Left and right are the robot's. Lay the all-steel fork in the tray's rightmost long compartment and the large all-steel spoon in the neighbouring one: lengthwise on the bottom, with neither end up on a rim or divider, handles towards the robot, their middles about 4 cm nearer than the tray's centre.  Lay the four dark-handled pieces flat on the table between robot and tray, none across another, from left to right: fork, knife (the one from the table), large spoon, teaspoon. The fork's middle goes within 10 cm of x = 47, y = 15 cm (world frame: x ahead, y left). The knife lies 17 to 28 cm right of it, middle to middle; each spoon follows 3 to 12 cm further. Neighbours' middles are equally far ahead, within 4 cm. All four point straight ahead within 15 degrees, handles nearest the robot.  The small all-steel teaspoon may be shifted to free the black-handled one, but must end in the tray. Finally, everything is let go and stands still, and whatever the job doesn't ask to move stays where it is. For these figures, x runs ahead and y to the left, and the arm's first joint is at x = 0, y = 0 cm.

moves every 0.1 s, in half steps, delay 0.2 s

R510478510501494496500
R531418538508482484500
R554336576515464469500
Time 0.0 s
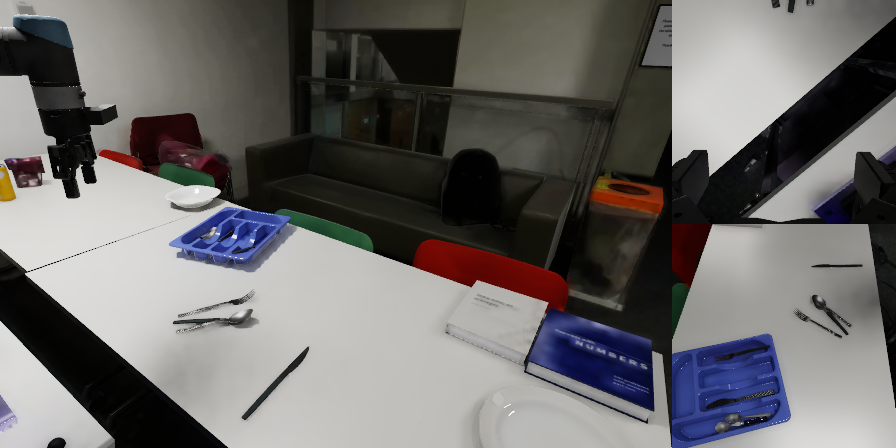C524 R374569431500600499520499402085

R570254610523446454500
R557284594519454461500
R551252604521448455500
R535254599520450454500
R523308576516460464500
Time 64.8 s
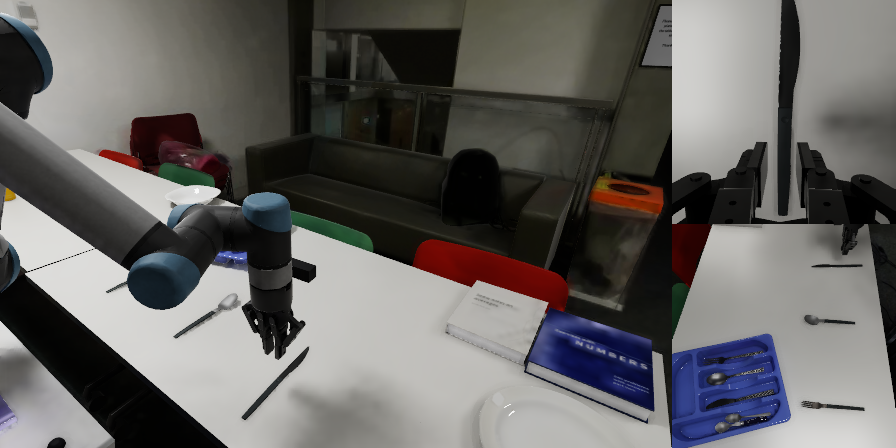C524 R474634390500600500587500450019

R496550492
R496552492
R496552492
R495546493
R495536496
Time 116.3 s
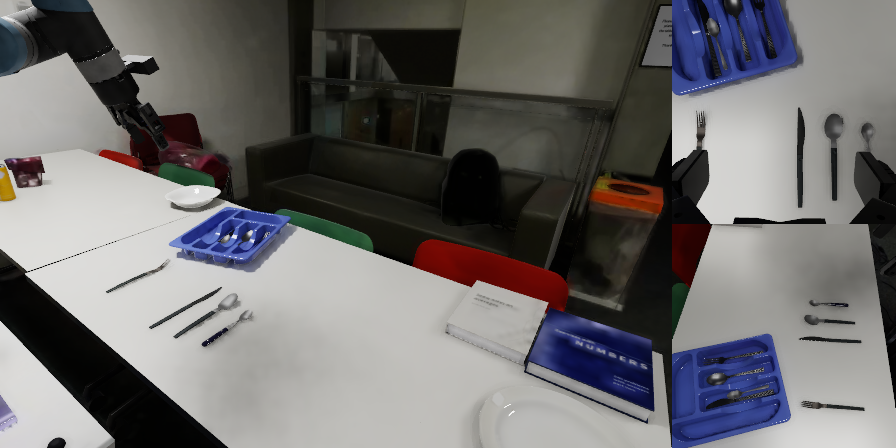C524 R402551456523591534582500442085

done
